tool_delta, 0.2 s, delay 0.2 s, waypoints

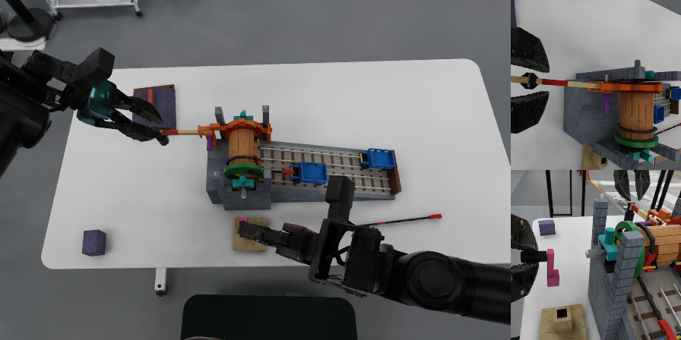R -46 689 159, -74 60 32, 60 79 -9, 13. L -241 676 391, 63 77 1, 2 0 -100, 25. Camera 860, -3 92 39, 100 4 0

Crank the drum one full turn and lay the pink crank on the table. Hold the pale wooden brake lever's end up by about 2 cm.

R537547453478502499487 L505501484498502502501
